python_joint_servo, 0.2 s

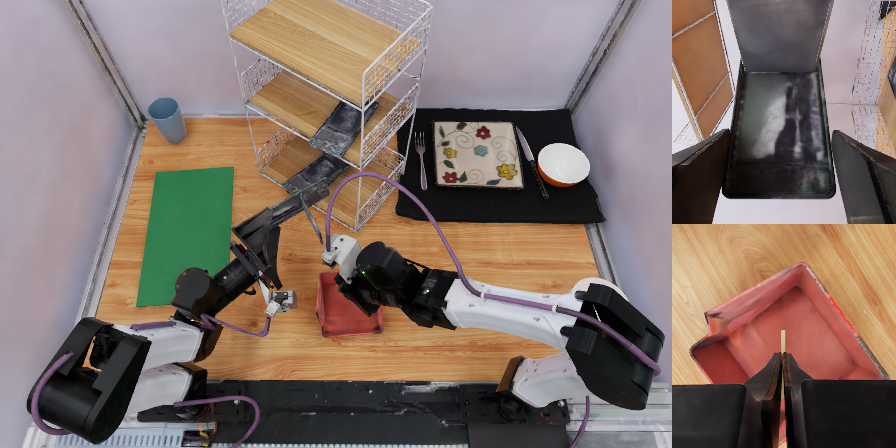R joints 59 79 43 -5 0 1, 192 5 100, 39 64 -66, 85 -52 0, 2. L joints -21 70 4 74 28 91, 284 145 208, 65 -75 12, 13 -4 -99, 75. Camera -162 5 971, 51 2 -86, 1 -100 -2
right.servo_j([1.026, 1.387, 0.745, -0.080, -0.003, 0.010])
right.gripper.move(0.002)
left.servo_j([-0.363, 1.221, 0.064, 1.297, 0.488, 1.581])
left.gripper.move(0.075)

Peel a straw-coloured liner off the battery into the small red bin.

right.servo_j([1.023, 1.386, 0.745, -0.078, -0.009, 0.003])
right.gripper.move(0.000)
left.servo_j([-0.360, 1.235, 0.064, 1.302, 0.493, 1.164])
left.gripper.move(0.034)
